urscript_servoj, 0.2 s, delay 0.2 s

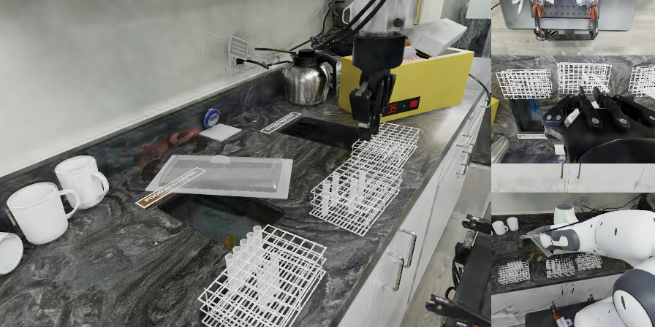R joints 17 -21 6 -151 3 129 12, 369 152 159, -1 -2 -100, -13 99 -1, 27. Camera 105 671 414, 66 -57 -49, -68 -73 -7
servoj([0.2907, -0.3670, 0.1007, -2.6286, 0.0480, 2.2589, 0.2094])
rq_move(177)

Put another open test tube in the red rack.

servoj([0.3021, -0.2806, 0.1215, -2.6846, 0.0669, 2.4140, 0.2428])
rq_move(178)
